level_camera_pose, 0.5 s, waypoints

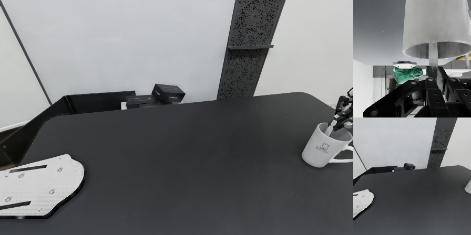R 455 306 373, -83 52 -20, 23 0 -97, 11. Camera 463, 1 61 79, 100 -2 0
R614577343417552480523500403011

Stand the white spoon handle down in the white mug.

R614582343419555479525499403000
